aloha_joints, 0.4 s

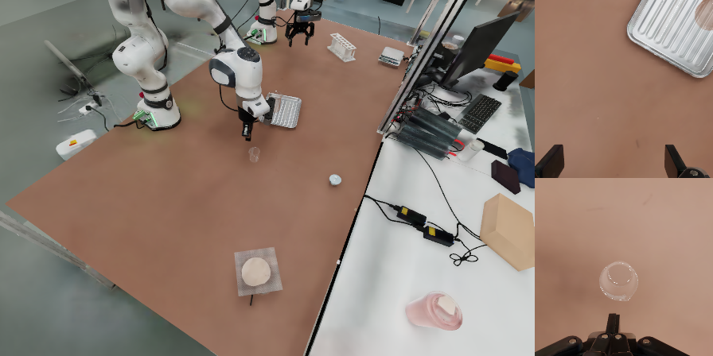R joints 11 2 -11 -141 1 143 -21, 480 -528 127, 1 -1 -100, 36 -93 1, 0. L joints -72 5 25 -123 -2 133 -1, 403 113 233, 7 -7 -99, -69 -73 0, 87. Camera 854 -1157 853, -23 55 -81, 88 47 7
[-1.260, 0.084, 0.435, -2.145, -0.036, 2.318, -0.019, 1.00, 0.188, 0.038, -0.188, -2.458, 0.012, 2.499, -0.370, 0.00]

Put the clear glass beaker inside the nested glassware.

[-1.260, 0.084, 0.435, -2.145, -0.036, 2.318, -0.019, 1.00, 0.186, 0.193, -0.170, -2.371, 0.073, 2.547, -0.410, 0.00]
